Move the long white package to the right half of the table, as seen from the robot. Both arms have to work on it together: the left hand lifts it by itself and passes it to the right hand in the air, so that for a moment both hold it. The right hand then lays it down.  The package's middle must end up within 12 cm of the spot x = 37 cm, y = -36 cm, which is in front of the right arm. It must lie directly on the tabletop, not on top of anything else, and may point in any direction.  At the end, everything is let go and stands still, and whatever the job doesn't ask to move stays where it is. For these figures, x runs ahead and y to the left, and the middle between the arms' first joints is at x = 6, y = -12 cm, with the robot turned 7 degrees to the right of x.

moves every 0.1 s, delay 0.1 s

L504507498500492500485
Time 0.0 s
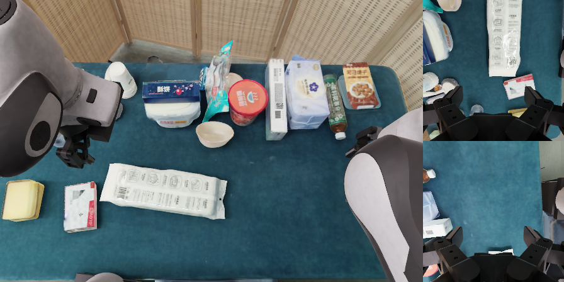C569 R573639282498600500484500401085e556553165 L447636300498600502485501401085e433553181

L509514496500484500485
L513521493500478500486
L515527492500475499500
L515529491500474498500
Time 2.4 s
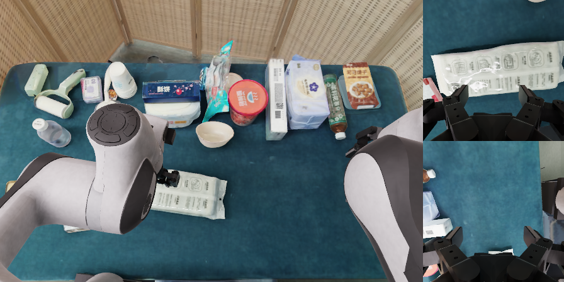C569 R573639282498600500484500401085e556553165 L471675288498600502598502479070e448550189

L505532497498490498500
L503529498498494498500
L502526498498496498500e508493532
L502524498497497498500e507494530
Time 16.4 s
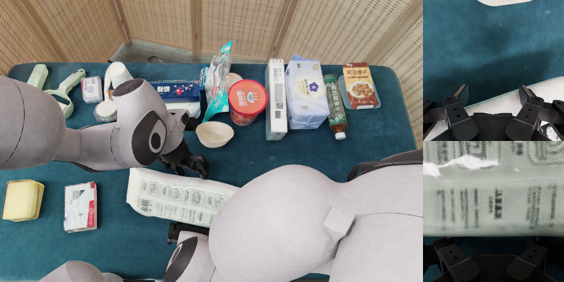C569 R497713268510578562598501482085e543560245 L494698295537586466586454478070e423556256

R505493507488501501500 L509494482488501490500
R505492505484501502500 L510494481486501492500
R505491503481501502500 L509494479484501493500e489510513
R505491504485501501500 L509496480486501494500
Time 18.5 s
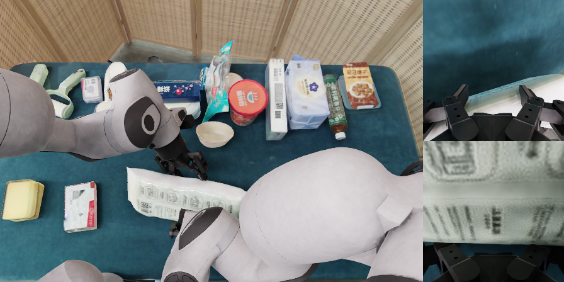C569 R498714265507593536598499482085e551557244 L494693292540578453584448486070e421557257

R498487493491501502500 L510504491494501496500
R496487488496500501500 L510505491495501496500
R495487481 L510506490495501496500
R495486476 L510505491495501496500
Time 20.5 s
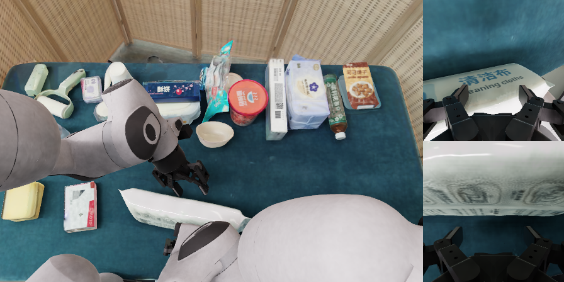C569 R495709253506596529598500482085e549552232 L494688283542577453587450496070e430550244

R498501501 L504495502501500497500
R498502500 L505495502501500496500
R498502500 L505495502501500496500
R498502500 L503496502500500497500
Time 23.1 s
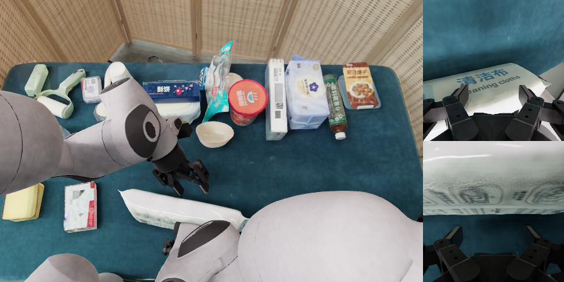C569 R493708251505598521598499479085e548551230 L496686284544576453584446492070e432549242

R528455504492513505500e503476366 L487487507508515497500
R535446506493516506500e524479362 L484487507509516498500
R531444507495516507500e535483374 L485491506508514499500
R528432506492519512500e559488379 L485488506508516498500
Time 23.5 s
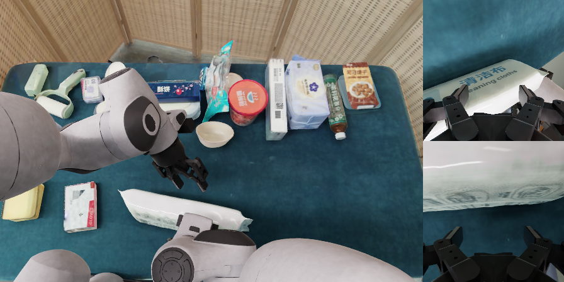C569 R499705250511599509596492472085e547547215 L493682286539579454580446475070e433548239

R526423502488522515500e578494386 L486485506509518495500
R518432497489518516500e576497406 L491486503506514495500
R509444491491514516500e568501426 L497487501504509494500
R508452492493515515500 L496485501505511493500
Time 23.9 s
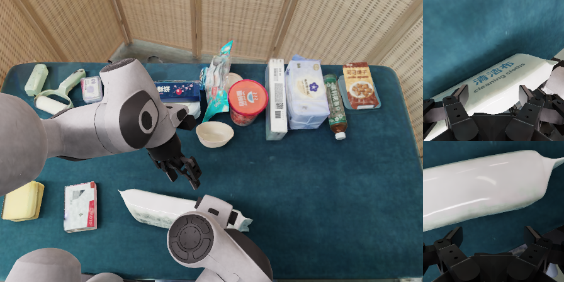C569 R505690252506600496591493458085e555545197 L490680288533582454576448461070e429548237

R514461497494518510500 L492482502507516493500
R519470506494523507500 L490480503509520492500
R519475514495526506500 L490479504510521491500
R518478520497529505500 L490483500511522491515
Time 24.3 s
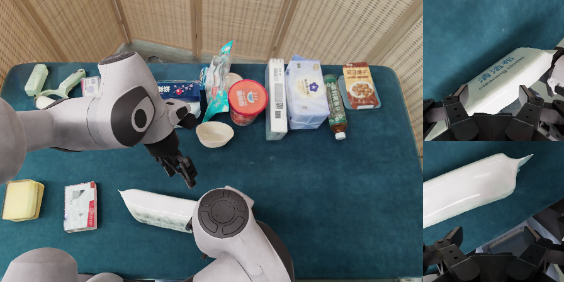C569 R509682252499599488583494444085e566546187 L487676290529585455565449444070e423548236

R516479523497531504500 L491488496511522491515
R514479523497532504500 L492494490511523491514
R513479524497532504500 L492500485511523491500
R512478524496532504500 L492503482511523491500
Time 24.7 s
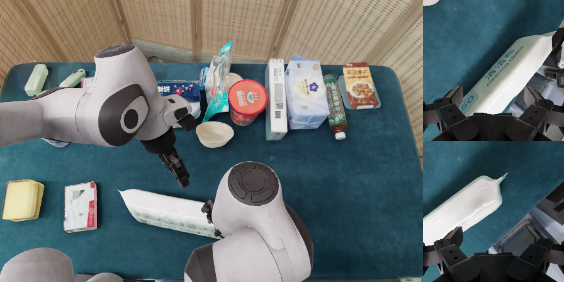C569 R514678258494599484565492424085e566546185 L484674290524588458547452426085e415549234

R513478524496532504500 L493505482512522491500
R512478524496532504500 L494505482512522490500
R512478524496532504500 L495505483513522490500
R512479523496532504500 L495505483513522490500
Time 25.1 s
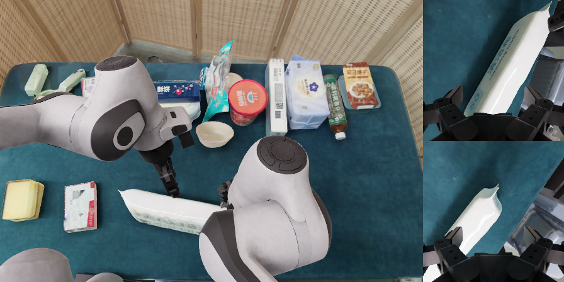C569 R518674264489598481545488411085e566546185 L482676286520590461529457414085e410551232

R512479523496532503500 L495504484513522490500
R511481523496531503500 L495504484512521491500
R509482521497528503500 L496503486511519491500
R506485518497524503500 L497502488510516492500
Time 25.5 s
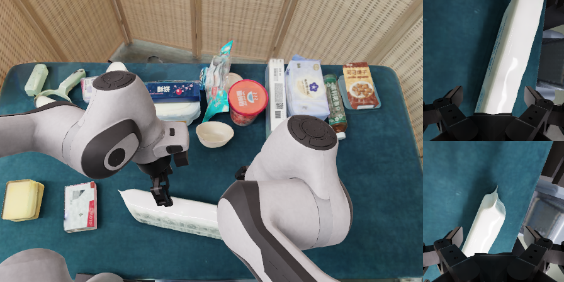C569 R524670270482596480517483403085e565546185 L479679282517593467504466406085e403553229

R503489513498518503500 L499500491508511493500
R501490512499515502500 L499499492507509494500
R501491511499514502500 L499499493506508495500
R501491512499515502500 L498500493506508495500
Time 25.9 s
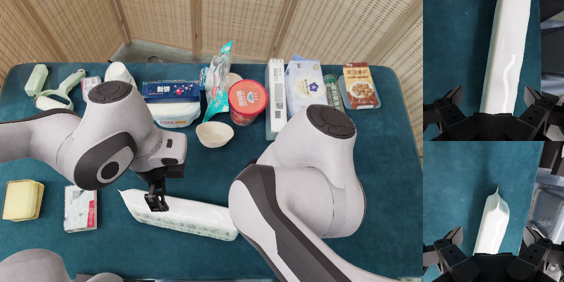C569 R525668273479596481505482402085e565546185 L479679280518594470493471405085e399554227

R502491512498515503500 L498500493506508495500e480510487
R502491513498515503500 L498500493507508495500e479510487
R502492512498514503500 L499499493506508495500
R500493510499511502500 L500499494505506495500
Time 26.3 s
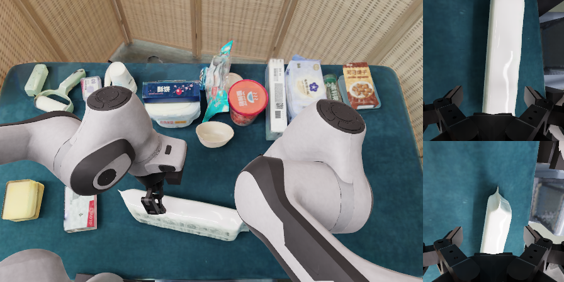C569 R527666275477595481496480402085e564546185 L478680279517595473485475404085e397555226

R498495508499508502500e492500500 L500498495504503496500
R497496507500507502500 L500498497503502496500
R497497506500506502500 L500498497503501497500
R496497506500505502500 L500499498503501497500
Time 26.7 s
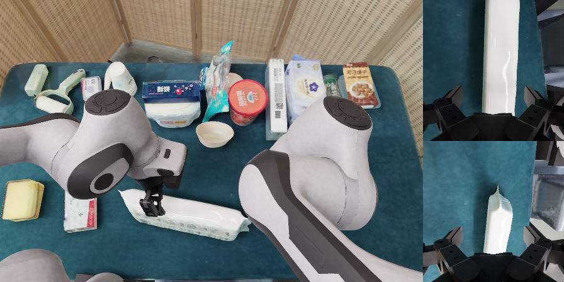C569 R527665275475595481492479403085e564546185 L478680279518595473483476404085e395556225

R497497505501504501500 L500499497502501497500
R498498504 L500498497
R499499502 L500498498
hold
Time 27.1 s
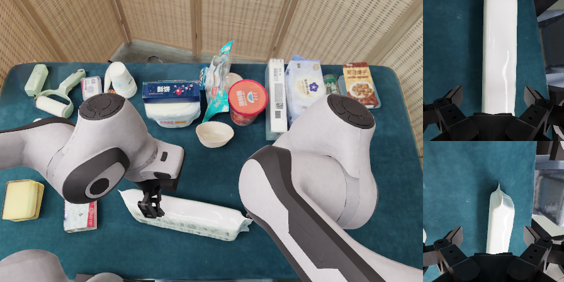C569 R526665277474595482489479403085e563546185 L478680278520595475481479404085e393557223

hold
hold
hold
hold
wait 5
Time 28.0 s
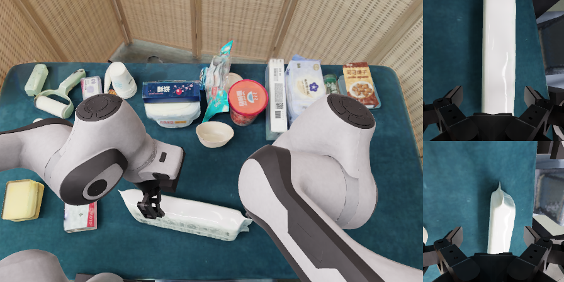C569 R526665277474595483489479403085e563546185 L478679278521595475481479404085e393558223

hold
hold
hold
hold
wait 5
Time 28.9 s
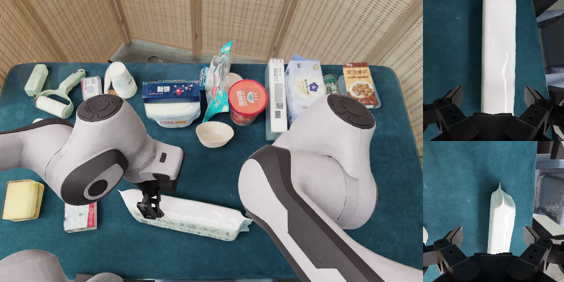C569 R527665277474595483489479403085e563546185 L478680278520595475481479404085e393558223

hold
hold
hold
hold
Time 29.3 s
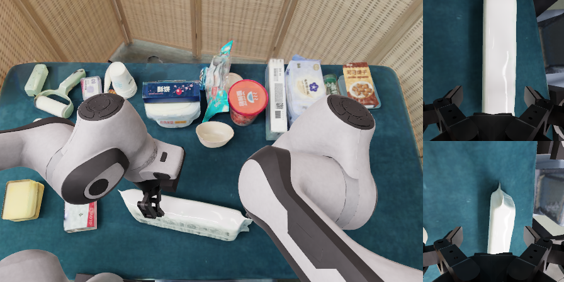C569 R527665277474595483488479403085e563546185 L478680278520595475481479404085e394557223

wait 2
L499510493500501500500
L498520487
L499520487
L499525488
L499526491
L499526493
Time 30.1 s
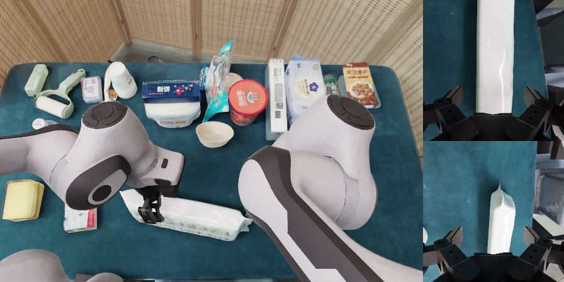C569 R527665277474595483488479403085e562546185 L477685275519595474481477404085e396556226

L499520495
L499518495e507498513
L500515496e505499512
L501514496
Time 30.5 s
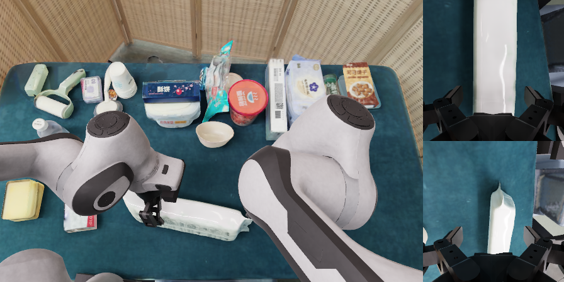C569 R527665277474595483488479403085e563546185 L476690274518595474481477405085e400555229

L502513495
L502513495
L501513495
L501513495
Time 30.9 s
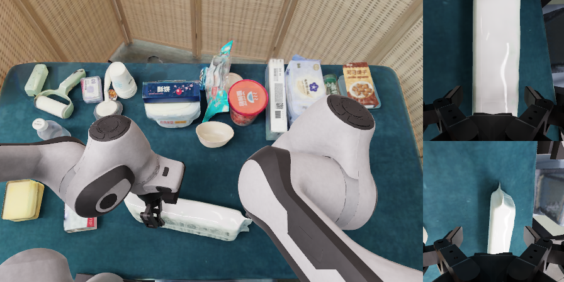C569 R526665277474595483489480403085e563546185 L477693274518595474481477404085e401554232

L500510495502502499460
L501508496501502499460
L501505496501502498460e499501503
L501504497501501498460e497502502
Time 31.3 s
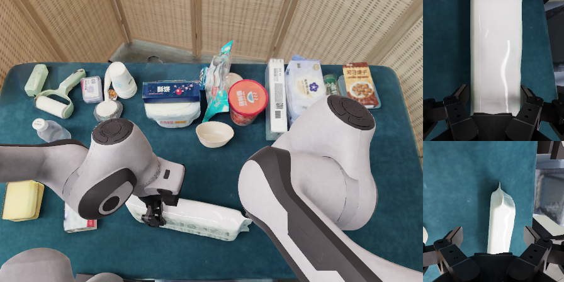C569 R526665277474595483489480403085e563546185 L476695273517595474480477405055e403554234

L501503498501501498460
L501503496501501498460
L501503496501501498460
L501503496501501498460
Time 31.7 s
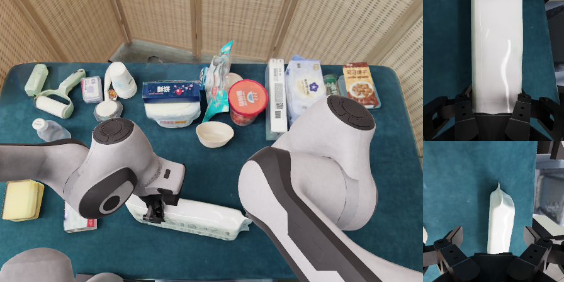C569 R526665277474595483489480403085e563546185 L476695274517595474480477405048e403554234

L501503496
L501503496
L501503496
L501503496
L501503496
L501503496
L501503496
L501503496
L501503496
L501503496
L501503496
L501503496
L502492496
L503482496
L510474496
L518467498501498497490
L531467500501496495490
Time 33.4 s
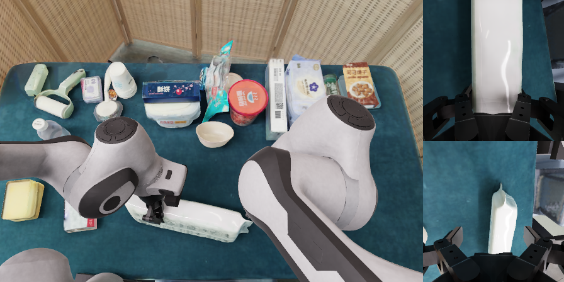C569 R526665277474595483489480403085e563546185 L477692273514596474479477405048e402554232

L537470501501495495490
L537475499500494495490
L535480497498495495490e489508510
L531483496498496496490e491507511
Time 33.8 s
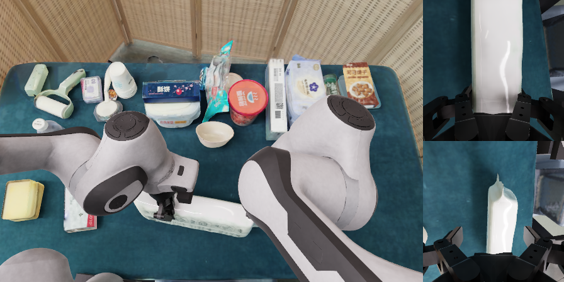C569 R526665277474595483489480403085e563546185 L485686275516596477482480404048e401555232

L528485496498496496490
L524487496497496495490
L520488496497496495490
L517489497497497495490
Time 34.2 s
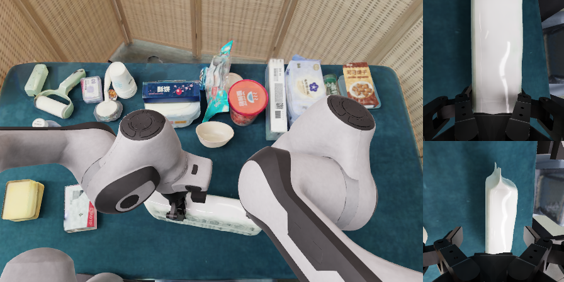C569 R526665277474595483489480403085e563546185 L491684275516596478484480403048e402555235

L516490497497497495490
L516490497497497496490
L516491497497496496490
L513492496498497496490
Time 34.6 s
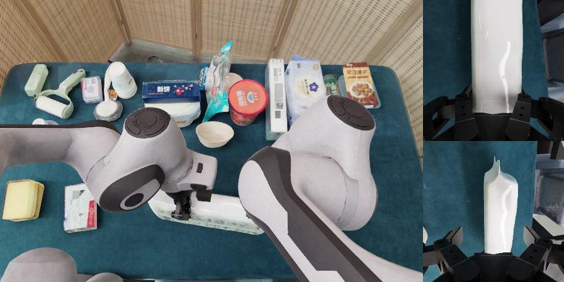C569 R526665277474595483489480403085e563546185 L494682275517596477484480403048e403555236

L510494497498497496490
L507494497498497496490
L507495497498497496490
L507495497498497496490
L507495497498497496490
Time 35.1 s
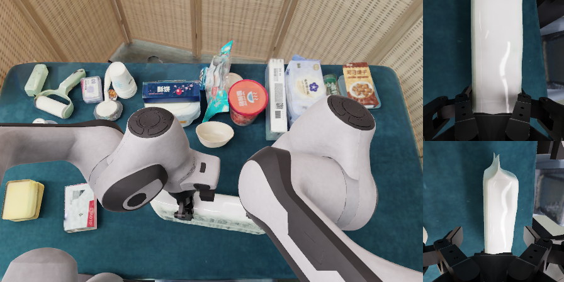C569 R527665277474595483489480403085e563546185 L495682275517596477485480403048e403555236

L506495498498498497490
L505495498499499497490
L504496498
L503497498
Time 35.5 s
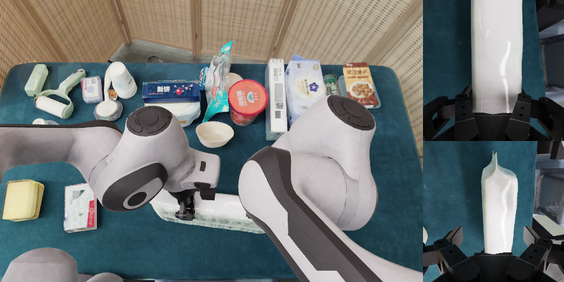C569 R527665277474595483489480403085e563546185 L496682274519595477486479403048e403555236

L502498498
L501500498
L500501498
L499502498
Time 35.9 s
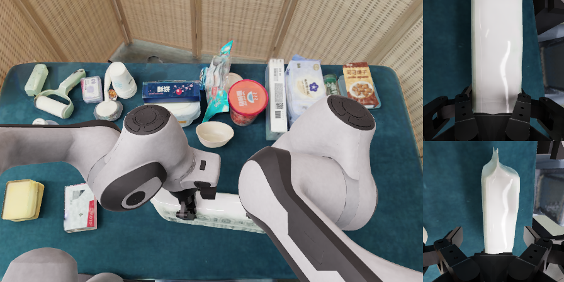C569 R527665277474595483489480403085e563546185 L497680274521595476486479403048e401556236

L499502498
L499502498
hold
hold
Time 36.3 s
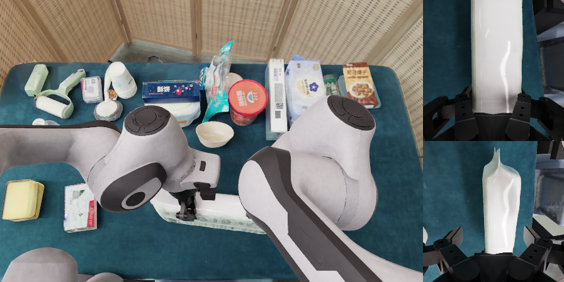C569 R526665277474595483489480403085e563546185 L497681274521595476486479403048e401556236

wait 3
R492511493500499500500
R486520487500498500500
R484523486
R486529487
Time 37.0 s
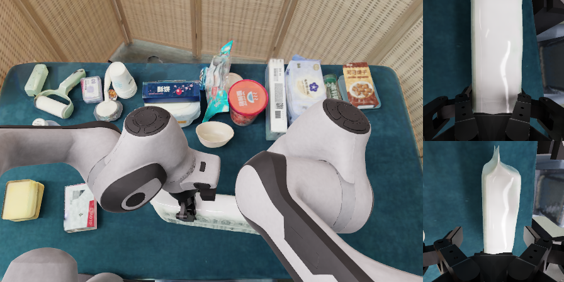C569 R524667274474595483491480402085e563546185 L497681274521595476486479403048e401556236

R490530490
R493530494
R495524497
R495523499
